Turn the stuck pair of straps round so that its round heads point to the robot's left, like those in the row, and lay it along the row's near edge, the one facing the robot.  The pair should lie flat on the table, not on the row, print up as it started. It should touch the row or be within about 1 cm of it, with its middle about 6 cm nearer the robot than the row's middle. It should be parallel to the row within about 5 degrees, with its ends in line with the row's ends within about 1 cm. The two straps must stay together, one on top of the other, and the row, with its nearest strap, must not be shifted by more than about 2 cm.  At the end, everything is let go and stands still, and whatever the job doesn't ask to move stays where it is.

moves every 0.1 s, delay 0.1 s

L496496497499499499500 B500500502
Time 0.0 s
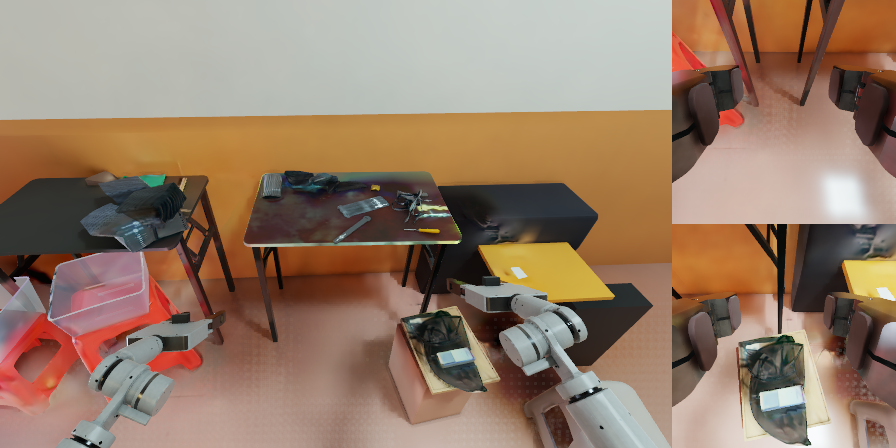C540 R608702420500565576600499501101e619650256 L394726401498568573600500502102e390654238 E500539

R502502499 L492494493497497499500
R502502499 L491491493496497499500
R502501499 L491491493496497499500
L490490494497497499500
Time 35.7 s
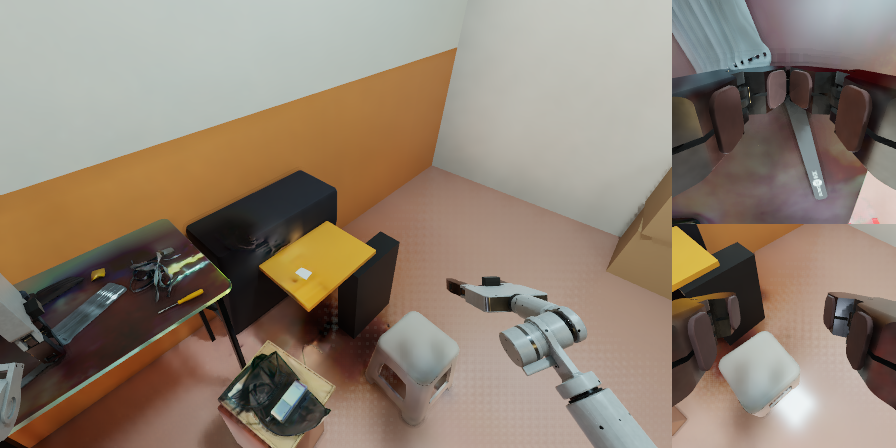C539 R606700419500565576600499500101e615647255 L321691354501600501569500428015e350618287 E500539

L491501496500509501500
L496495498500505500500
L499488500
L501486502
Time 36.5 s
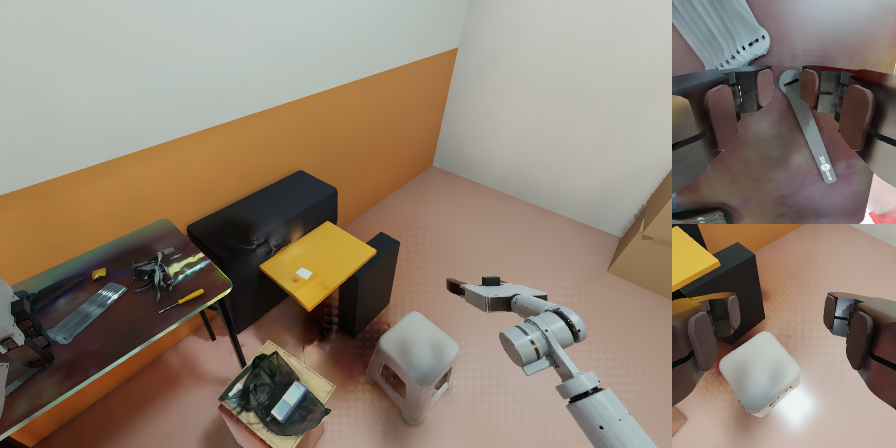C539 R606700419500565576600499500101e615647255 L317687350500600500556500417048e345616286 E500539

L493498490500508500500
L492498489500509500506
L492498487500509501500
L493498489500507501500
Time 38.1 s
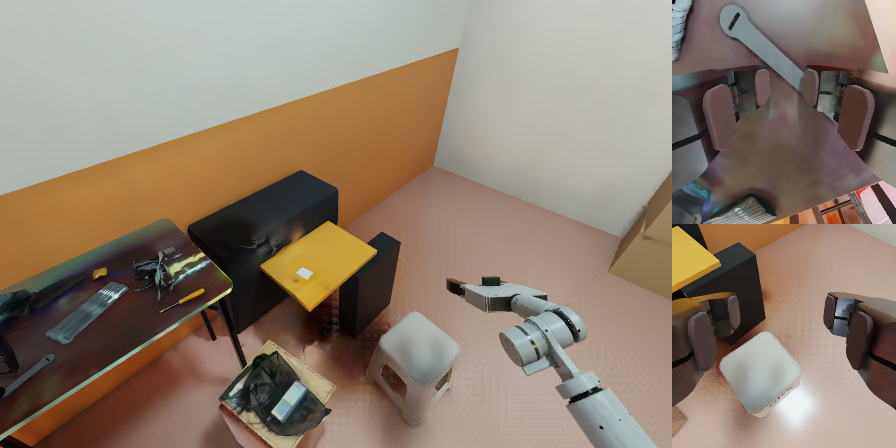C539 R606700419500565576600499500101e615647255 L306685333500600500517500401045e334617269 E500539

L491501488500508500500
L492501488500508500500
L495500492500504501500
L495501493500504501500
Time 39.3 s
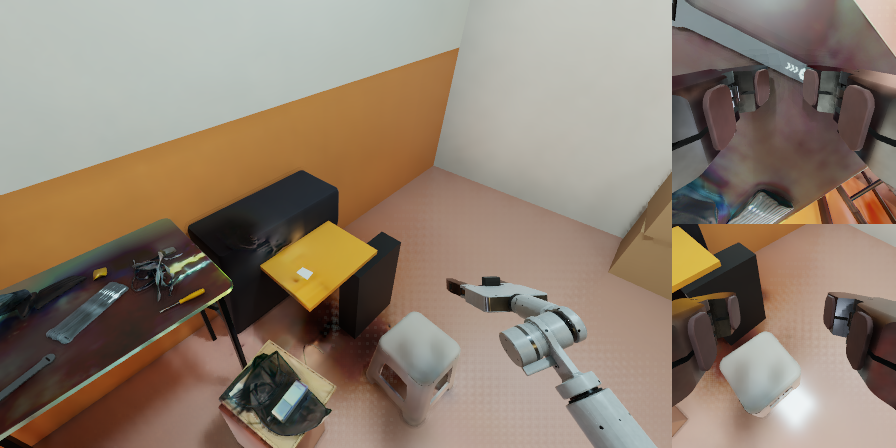C539 R606700419500565576600499500101e615647255 L299686323499600500490500401045e330617259 E500539

L497502496500506500500
L497502496500505500500
L498502496500504500500
L501502497500501500500
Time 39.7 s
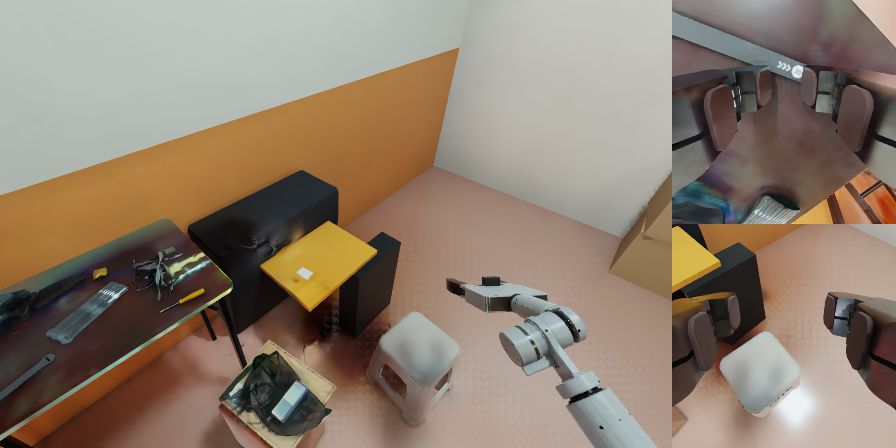C539 R606700419500565576600499500101e615647255 L299688321499600500482500402044e330618257 E500539

L502501498500498500500
L503501499500497499500
L503501499
L502501499500498500500e506505504
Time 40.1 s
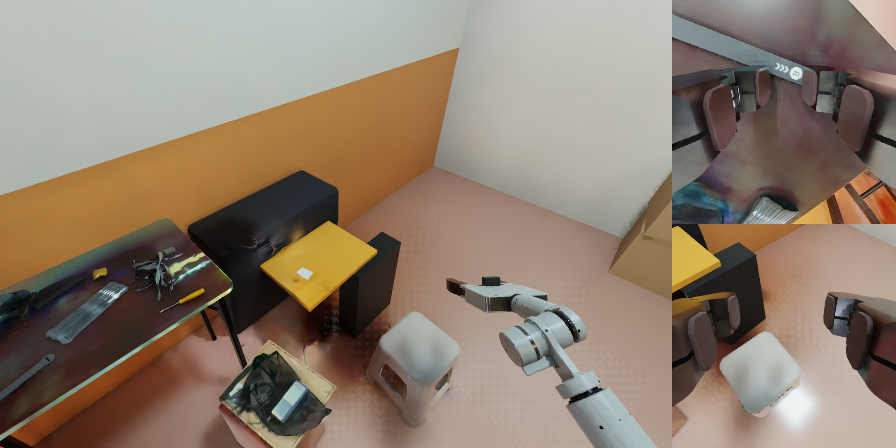C539 R606700419500565576600499500101e615647255 L299688320500600501483500401048e331619257 E500539

L502501499e507506505
L504500500500498500500
L503500499500497500500
L502501499
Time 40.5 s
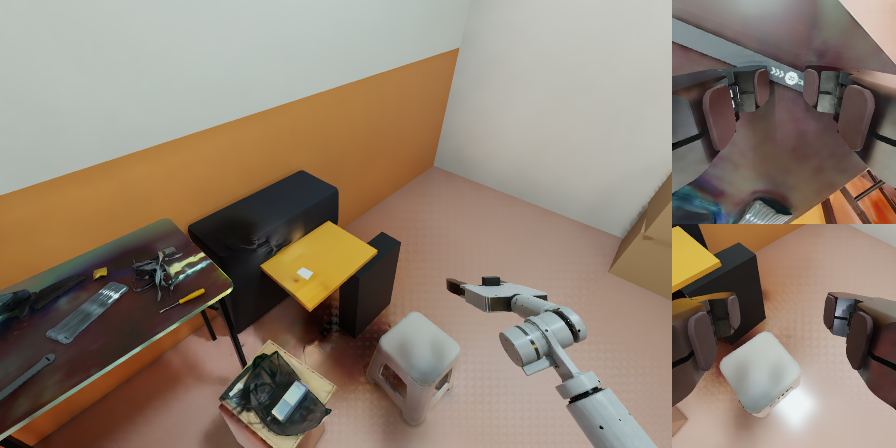C539 R606700419500565576600499500101e615647255 L300689319500600500486500401046e332620258 E500539

L502501499500498500500
L502500499
L503500499500498500500
L502501499
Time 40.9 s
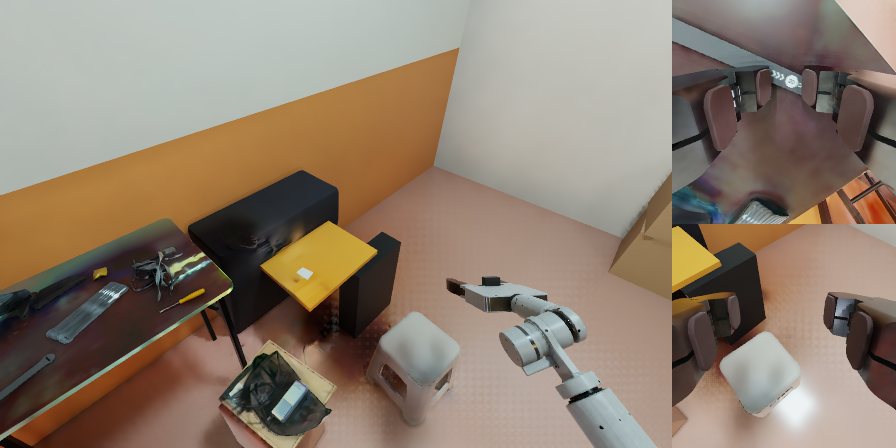C539 R606700419500565576600499500101e615647255 L301689319500600500489500401045e333621258 E500539

L502501500500498500500
Le507504506
Le506504506
L502500501
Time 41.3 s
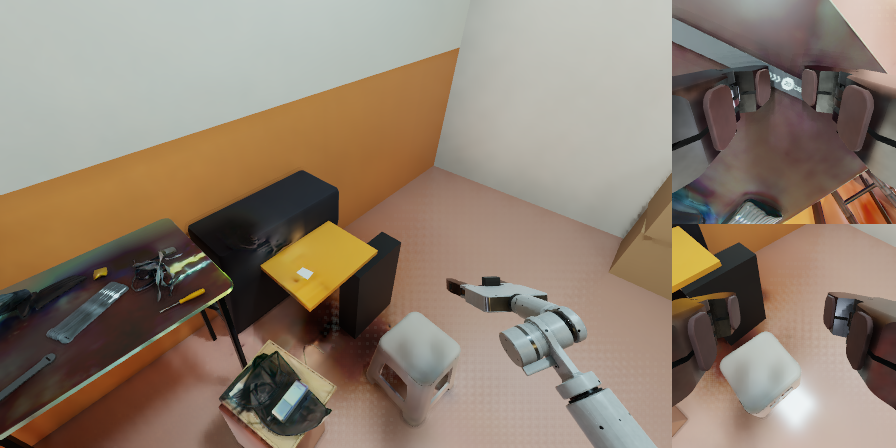C539 R606700419500565576600499500101e615647255 L301689318499600500491499400046e335622258 E500539

hold
hold
hold
hold
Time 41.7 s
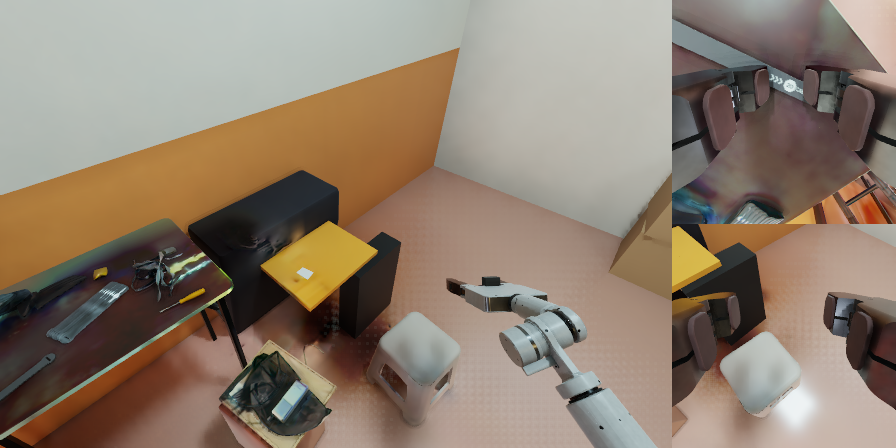C539 R606700419500565576600499500101e615647255 L302689318499600500491500400043e335622259 E500539

hold
hold
hold
hold
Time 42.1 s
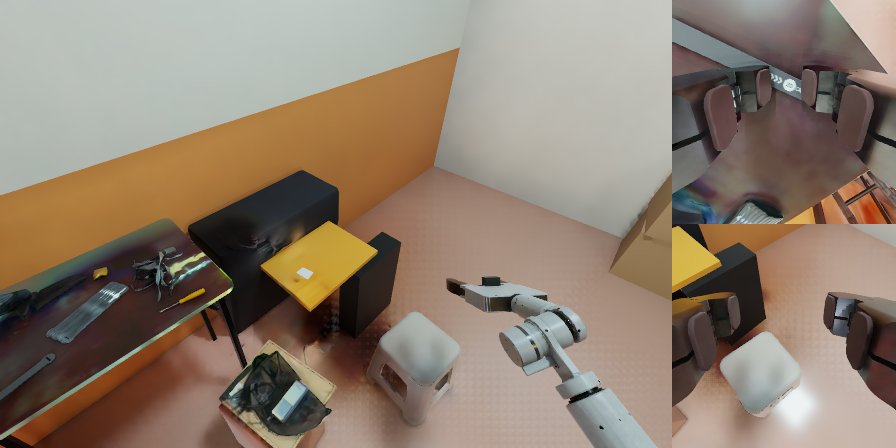C539 R606700419500565576600499500101e615647255 L302689318499600500491500400044e335623259 E500539

hold
hold
hold
hold
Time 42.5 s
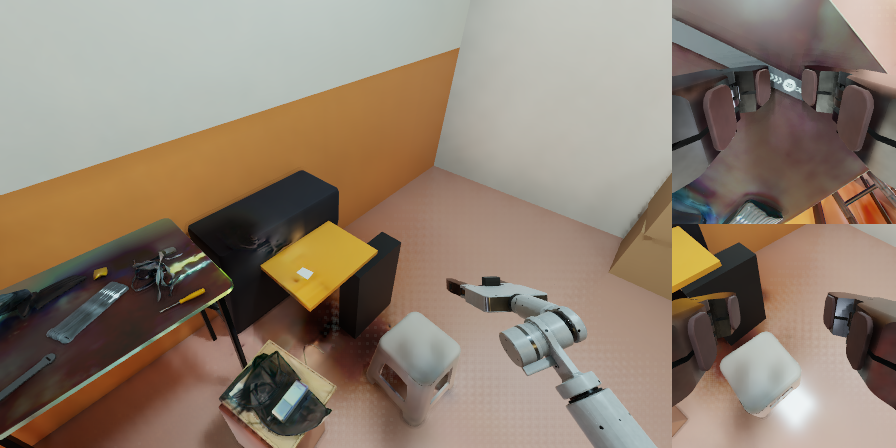C539 R606700419500565576600499500101e615647255 L302689318499600500491500400046e335623259 E500539

hold
hold
hold
hold
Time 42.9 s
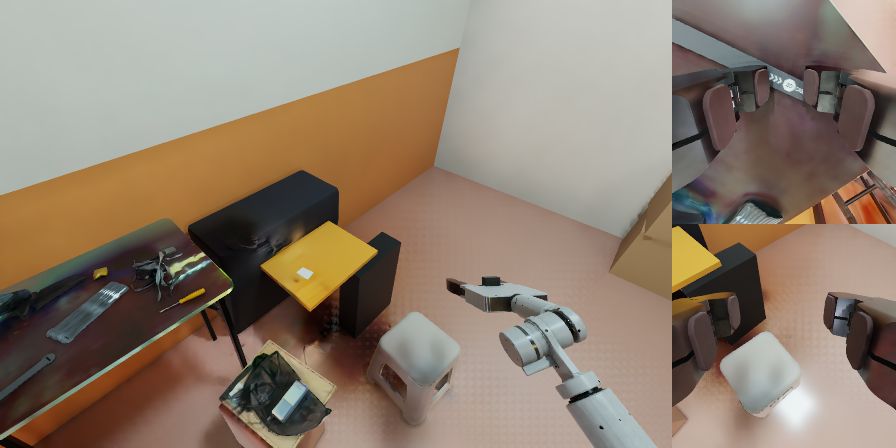C539 R606700419500565576600499500101e615647255 L302689318499600500491500400043e335623259 E500539

hold
hold
hold
hold
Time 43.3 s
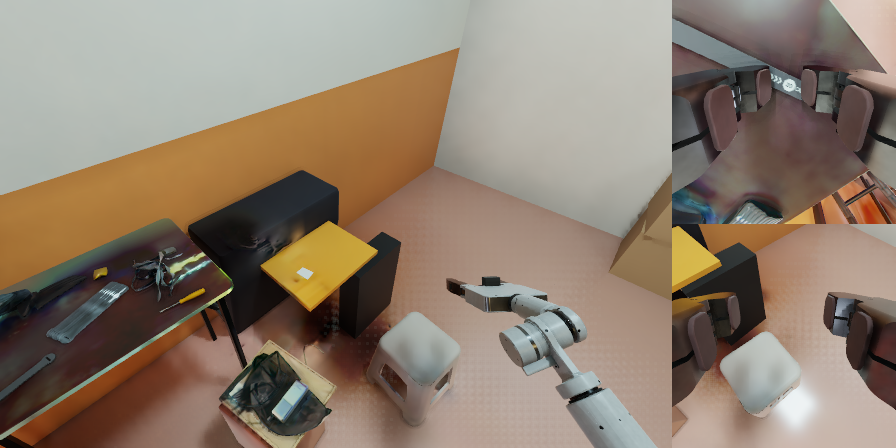C539 R606700419500565576600499500101e615647255 L302689318499600500491500400045e335623259 E500539

hold
hold
hold
hold
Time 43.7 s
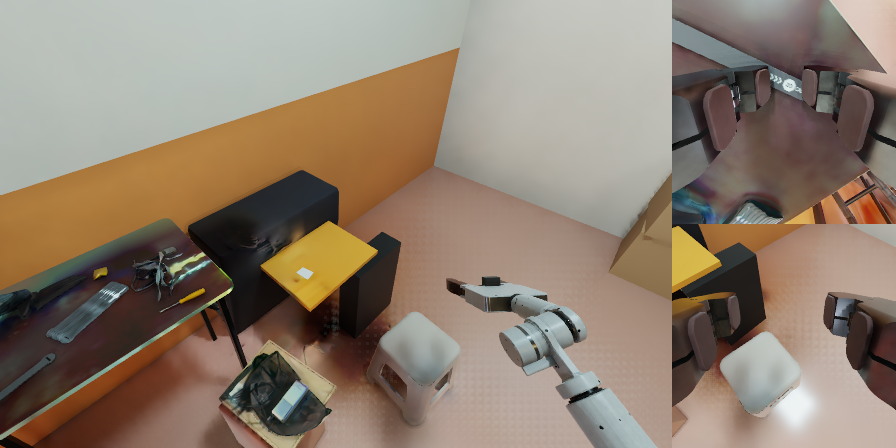C539 R606700419500565576600499500101e615647255 L302689318499600500491500400046e335623259 E500539

hold
hold
hold
hold
